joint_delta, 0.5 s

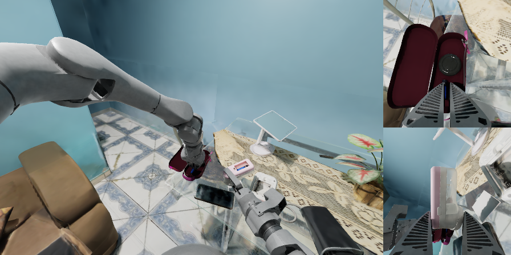R joints -40 -67 -107 -134 110 73 -1, 335 -145 99, 95 22 -21, -10 -42 -90, 73. L joints -33 12 132 -84 -150 20 39, 463 1 40, 39 -6 -92, -31 -95 -7, 11. Base. Camera -119 24 604, 87 -1 -50, -1 -100 1

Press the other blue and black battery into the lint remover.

R500500500500500500500466 L498520495535498546452517 B500500500
